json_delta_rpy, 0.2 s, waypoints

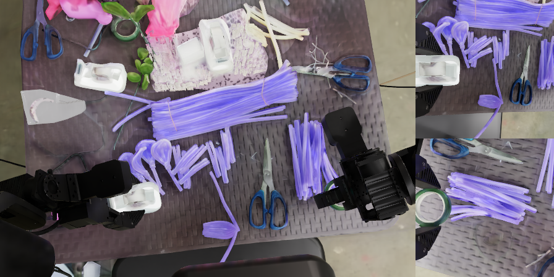R 211 -234 61, 1 0 -100, 25 -97 0, 58. L 238 148 107, 4 -42 -91, -100 -9 0, 47. Camera 155 23 1055, 18 -2 -98, -10 -99 0

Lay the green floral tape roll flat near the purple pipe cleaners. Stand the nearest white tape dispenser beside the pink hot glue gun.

{"right": {"position": {"x": -25.6, "y": 10.9, "z": -4.6}, "rotation": {"roll": 0.0, "pitch": 0.5, "yaw": -2.4}, "grip": 0.16}, "left": {"position": {"x": -35.9, "y": -1.6, "z": -7.0}, "rotation": {"roll": 0.0, "pitch": 0.0, "yaw": 1.1}, "grip": 0.02}}
